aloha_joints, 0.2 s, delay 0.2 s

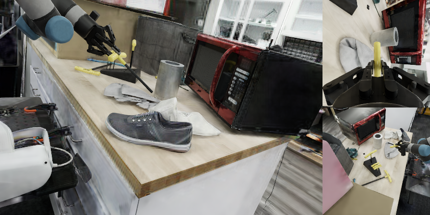R joints -168 -85 134 -186 -128 -51, 495 89 158, 69 -48 -54, 35 -43 83, 18. Camera 130 -665 300, 61 70 -36, 79 -58 20
[-2.929, -1.483, 2.343, -3.246, -2.233, -0.888, 0.21]

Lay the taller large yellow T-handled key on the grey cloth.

[-2.917, -1.331, 2.398, -3.548, -2.257, -0.986, 0.00]
